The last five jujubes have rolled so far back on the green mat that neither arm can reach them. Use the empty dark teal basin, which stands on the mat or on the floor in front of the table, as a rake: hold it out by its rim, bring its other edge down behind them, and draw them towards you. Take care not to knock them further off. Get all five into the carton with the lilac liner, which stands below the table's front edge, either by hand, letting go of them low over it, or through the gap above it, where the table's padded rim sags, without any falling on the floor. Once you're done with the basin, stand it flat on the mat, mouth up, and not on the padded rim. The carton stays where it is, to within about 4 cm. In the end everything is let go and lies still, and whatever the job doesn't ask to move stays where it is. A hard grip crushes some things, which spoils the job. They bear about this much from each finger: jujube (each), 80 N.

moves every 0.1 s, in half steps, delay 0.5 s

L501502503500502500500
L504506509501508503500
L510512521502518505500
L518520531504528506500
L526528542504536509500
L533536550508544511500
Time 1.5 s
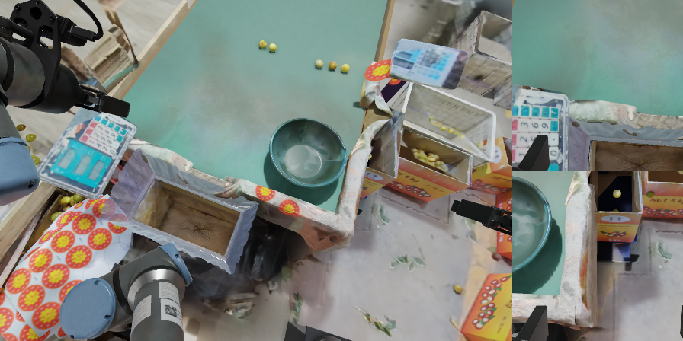C567 R613606278514587548595502468088 L436607330512588547596502471088

L541542557509552513500
L551550559511558514500
L563556561512564517500
L573564559513568518500
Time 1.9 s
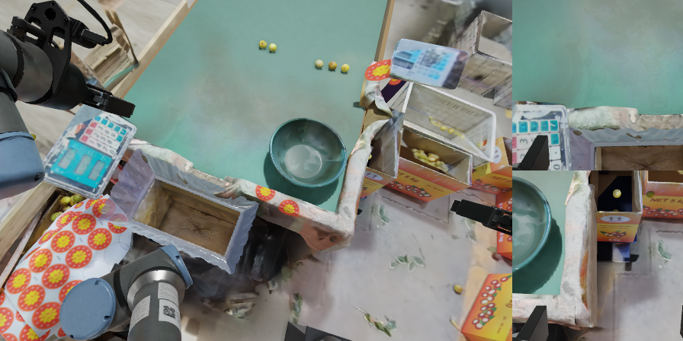C567 R613606278514587548595502468088 L438610334515587546592505460088

L583572558516572517500
L593578552519576516500
L604584544520578517500
L610586536520578517500
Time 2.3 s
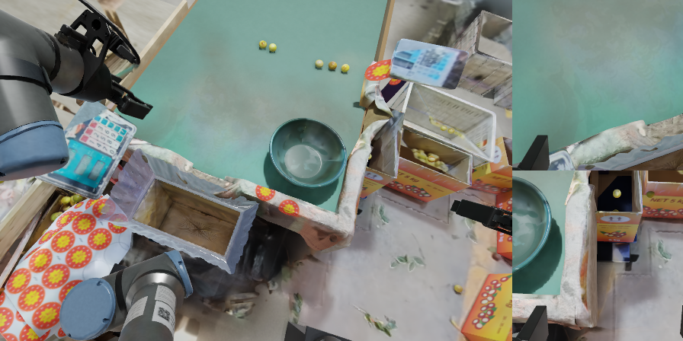C567 R613606278514587548595502468088 L446617344523586545573516433088

L615590525523578516500
L618592515524578514500
L623594502525578513500
L621592492526576511500
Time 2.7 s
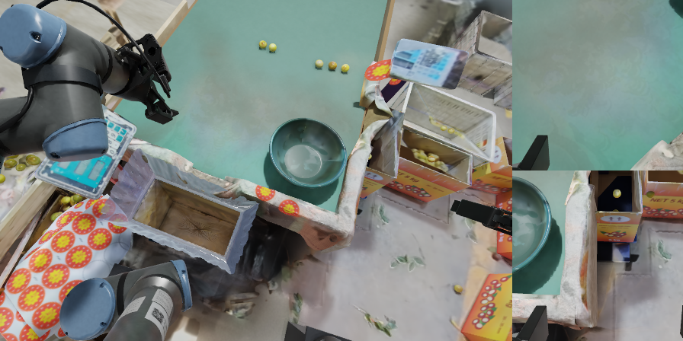C567 R613606278514587548595502468088 L461631355534585541533530411088

L617590481527574509500
L612586474527570509500
L607582467525564508500
L599576460524560506500
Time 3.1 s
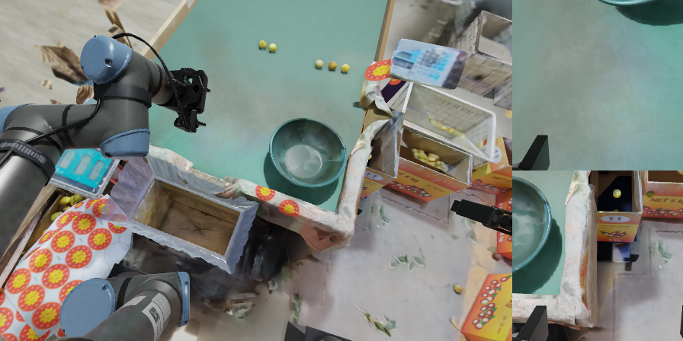C567 R613606278514587548595502468088 L482647359544583534484545412088

L587568457522554505500
L575560458521548504500
L562552462517540502500
L550542467513532500500
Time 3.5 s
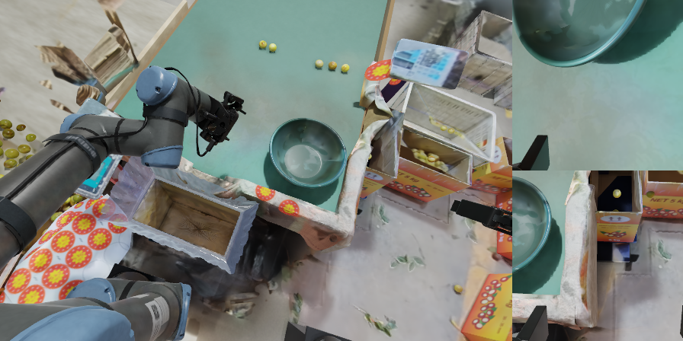C567 R613606278514587548595502468088 L504663356553581525445555437088

L536530473509524500500
L522518482506514501500
L510510494502506501500
L503504499
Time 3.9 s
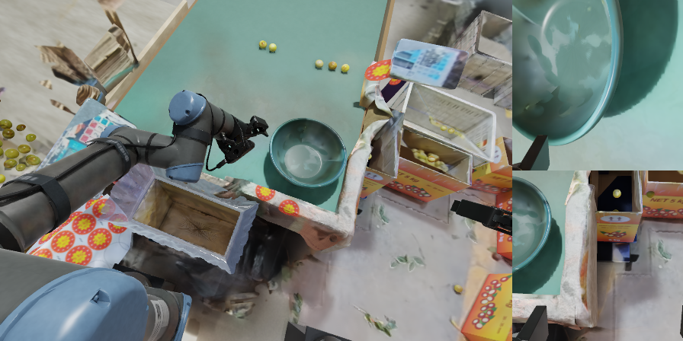C567 R613606278514587548595502468088 L519675348558580518427560467088

hold
hold
hold
L508508502500500500493
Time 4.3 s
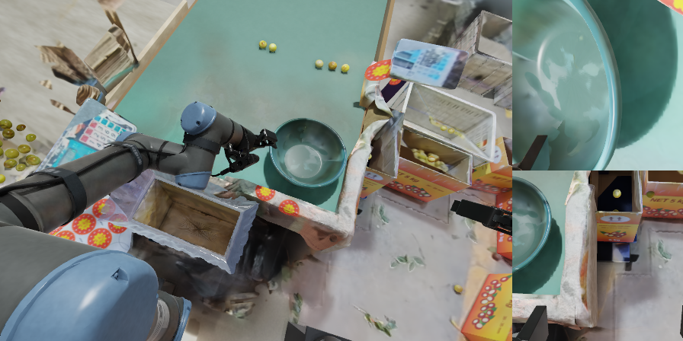C567 R613606278514587548595502468088 L525680344560579514423561481088

L513518505502500501493
L520524505502500501486
L518524505501500498493
L518524505501500498486
L518526505500500500493
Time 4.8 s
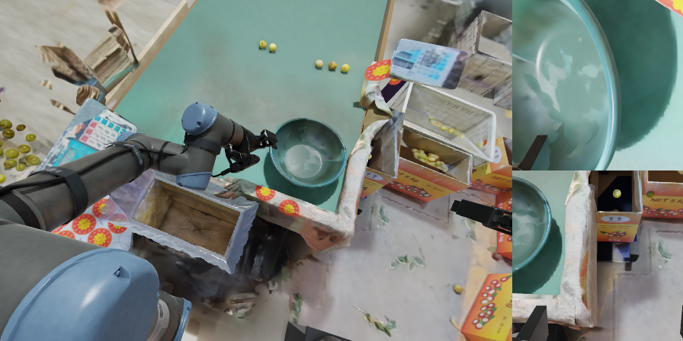C567 R613606278514587548595502468088 L525680344560579514423561481088

L519526503500500500487
L520524505500500500493
L520524505500500500489
L521526504500500500494
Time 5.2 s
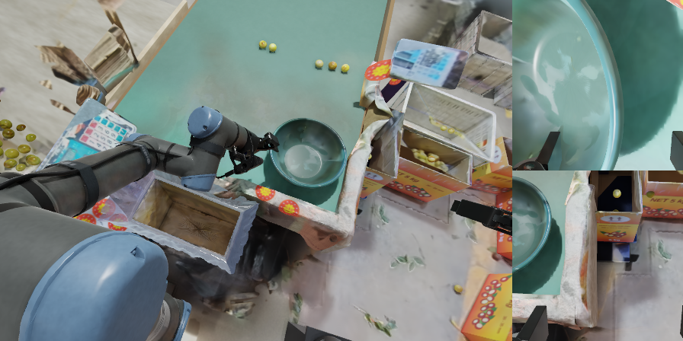C567 R613606278514587548595502468088 L528684345560579515423562481073

L518526505500500500490
L518526505500500500495
L520524505500500500460
L521524504500500500460
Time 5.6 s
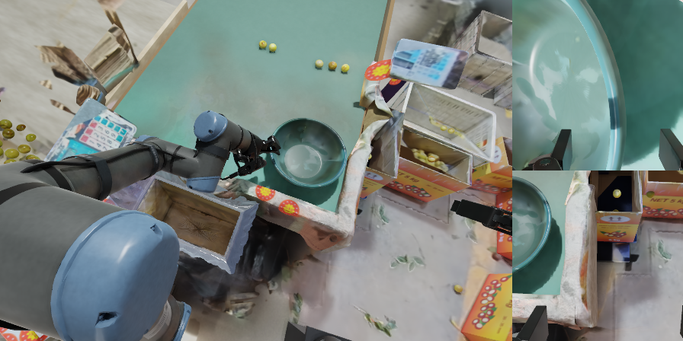C567 R613606278514587548595502468088 L532689345560579515423562481060

L513516505500500500460
L505506503500500500463
L502500501500500500478
L500500500500500500488
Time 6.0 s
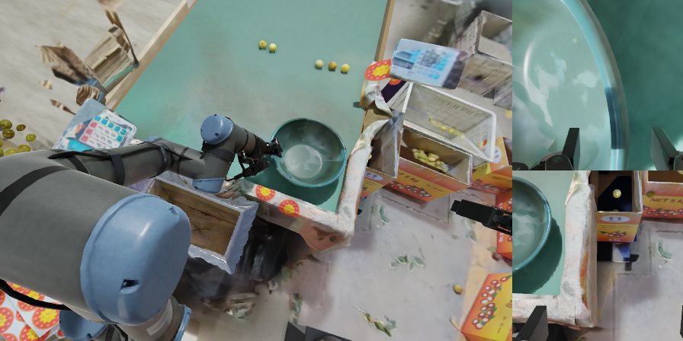C567 R613606278514587548595502468088 L535693346560579515423562481050

L504452500496500496488
L506404501490500493488
L521372506481502484490
L534380513475504478490
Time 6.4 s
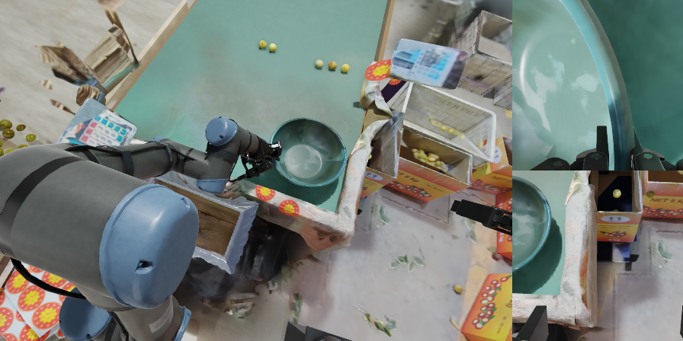C567 R613606278514587548595502468088 L537696347560579515423562482013

L546384516470504471490
L548382515470502471490
L548380515468502470490
L550382516467504472490
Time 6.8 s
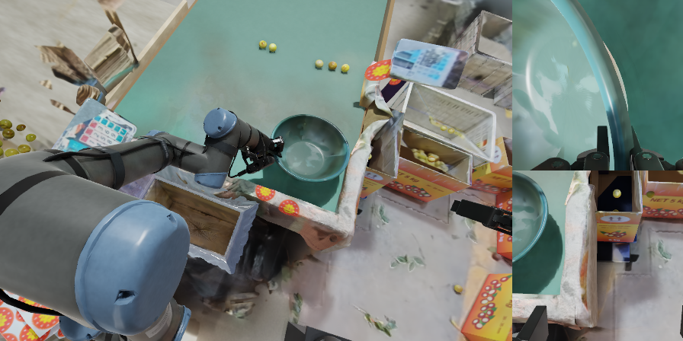C567 R613606278514587548595502468088 L538686346562578511425563479012

L549380518466504469490
L550384516466504469490
L548384515466504469490
L550384516467504472490
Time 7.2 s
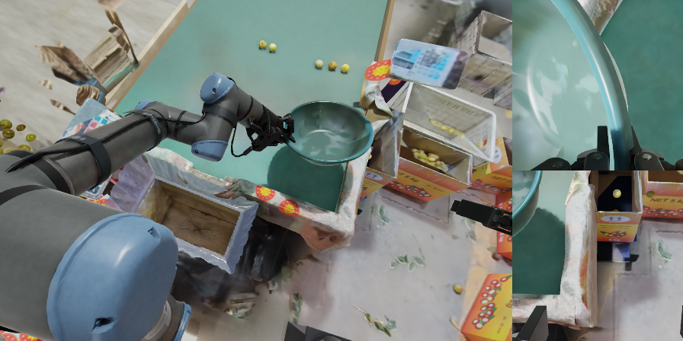C567 R613606278514587548595502468088 L546665349574567496436570468012

L530428511480502483490
L513470505492500494490
hold
hold
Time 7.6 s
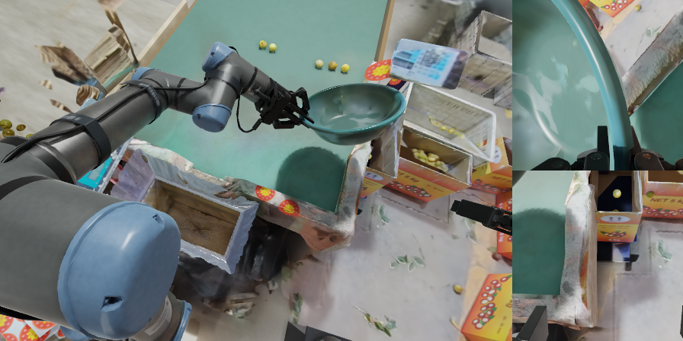C567 R613606278514587548595502468088 L555643352585549481448572454012

hold
hold
L502496501496500498490
L507488504491500495490
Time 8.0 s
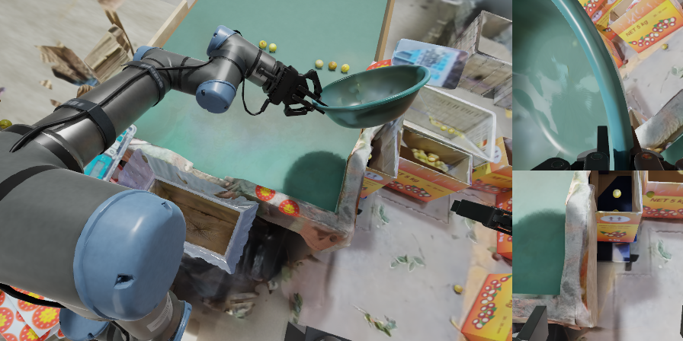C567 R613606278514587548595502468088 L560632353589538475455571446012

L513478509480498490490
L520468519471496487490
L524456528459494484490
L527444540450492479490
L527436554440490476490
L526430572435488474490
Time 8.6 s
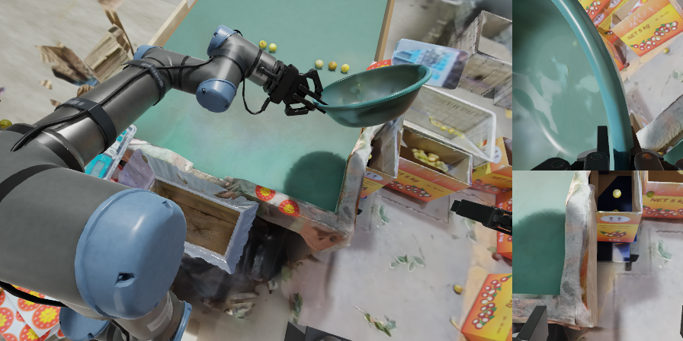C567 R613606278514587548595502468088 L561630354590536474456570443012

L524426590429486473490
L519428613423484470490
L513430634418480467490
L504440657416476466490
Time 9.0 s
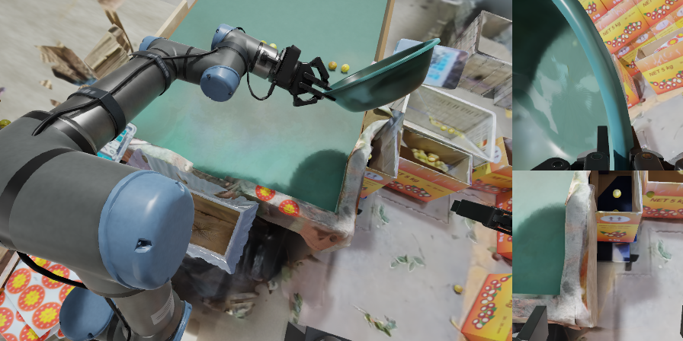C567 R613606278514587548595502468088 L565622359594518471466556425012

L493454673413474467490
L480474690412472466490
L469496697413470465490
L456520702416466466490
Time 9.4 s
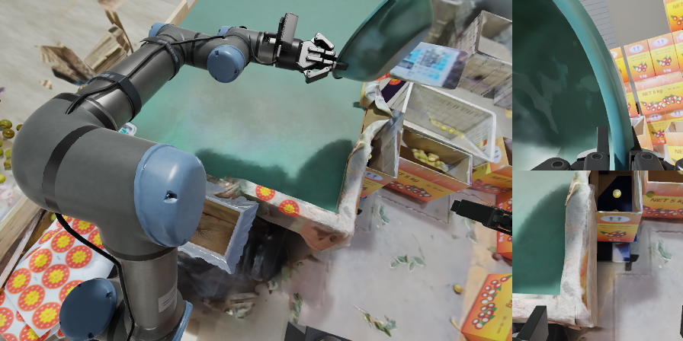C567 R613606278514587548595502468088 L569608376597488478481521404012

L444542698420464468490
L432562692421462469490
L424580677428460470490
L417594660433458473490
